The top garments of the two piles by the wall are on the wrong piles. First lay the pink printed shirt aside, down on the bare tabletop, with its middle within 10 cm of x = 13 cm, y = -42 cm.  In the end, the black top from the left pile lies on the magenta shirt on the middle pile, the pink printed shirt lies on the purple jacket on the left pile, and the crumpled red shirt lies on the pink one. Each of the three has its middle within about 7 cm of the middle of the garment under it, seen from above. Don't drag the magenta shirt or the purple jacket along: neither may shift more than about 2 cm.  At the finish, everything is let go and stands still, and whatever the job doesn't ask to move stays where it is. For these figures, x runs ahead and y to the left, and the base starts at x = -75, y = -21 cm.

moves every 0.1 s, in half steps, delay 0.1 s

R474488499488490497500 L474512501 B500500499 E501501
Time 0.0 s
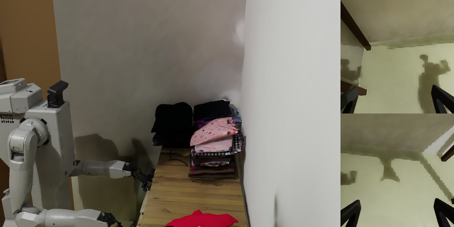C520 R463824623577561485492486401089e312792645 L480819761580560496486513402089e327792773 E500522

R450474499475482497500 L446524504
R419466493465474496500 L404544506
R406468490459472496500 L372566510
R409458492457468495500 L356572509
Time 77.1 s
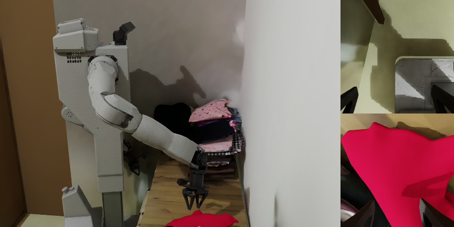C520 R528729573490593466576529558054e442621577 L445811798537593505513500401089e340693780 E484547

R512498502
R511492505
R511492505
R511492507
R511494505
R509494505
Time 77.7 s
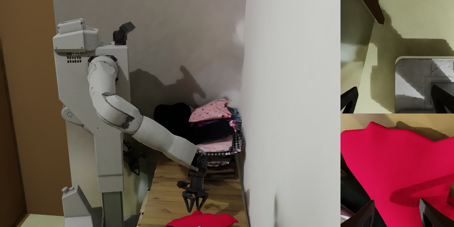C520 R528731573490594466576529558054e443622577 L445811798537593505513500401089e340693780 E484547

R505494503
R504496501
R502496502
R502496502
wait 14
R502502500498498500500
R502508500
R504512499
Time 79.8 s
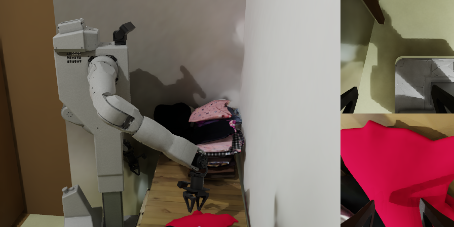C520 R529731573491593466575529559054e444622577 L445811798537593505513500401089e340693780 E484547

R506512499
R504514497500498500500
R500516498
R498512498
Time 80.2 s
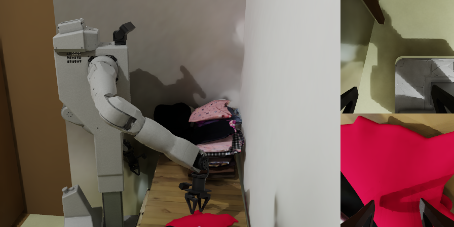C520 R531734573493594466575528560054e445623578 L445811798537593505513500401089e340693780 E484547

R497510496
R497512494
R495514493
R495516493
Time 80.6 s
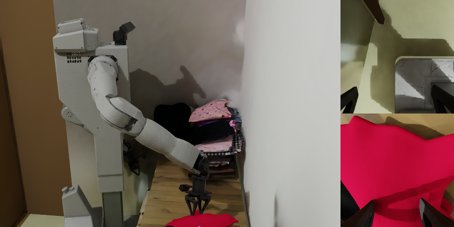C520 R532735573492594466575528560054e446624578 L445811798537593505513500401089e340693780 E484547

R500500500
R500500500
R498500498
hold
R498506498
R497512496
R497516494
R497518492
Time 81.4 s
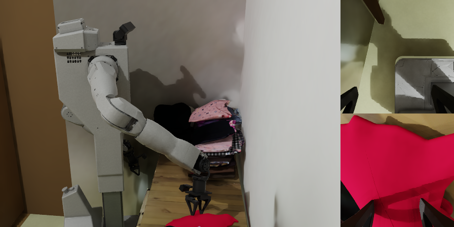C520 R532736573492594466574528560054e447624579 L445811798537593505513500401089e340693780 E484547

R495516493500500500460
R495514493500500498460
R489512493498500500460
R484508488496502503479
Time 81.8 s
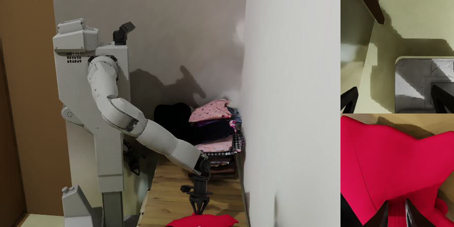C520 R532737572493594466574528561010e447625579 L445811798537593505513500401089e340693780 E484547

R493502495500502502491
R493502495500500502491
R493502495498500500491
R494502497
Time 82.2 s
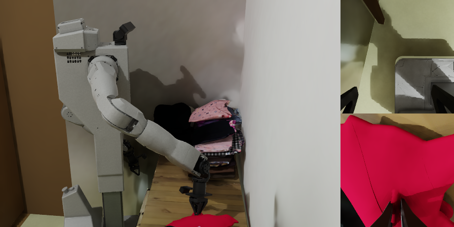C520 R532737572493594466574528561010e447625579 L445811798537593505513500401089e340693780 E484547

R494502497
R494502497
R493502495
R493502495
R494502497
R494502497
R494502497
R494502497
R494504497
R493502495
R494502497
R494504497
R494504497
R494502497
R493502495
R494504497
R492504497
R494502497
R494502497
R494502497
R494502497
R494502497
R494502497
R494502497
R499468504
R504434514
R504404518
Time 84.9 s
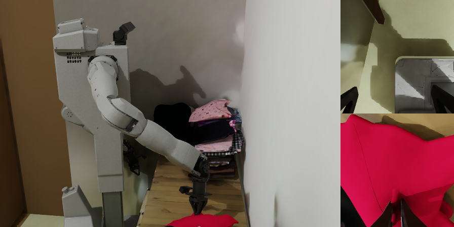C520 R531735573491593465574530561009e446624578 L445811798537593505513500401089e340693780 E484547

R506390513
R506386513
R504388514
R507388523506502497491
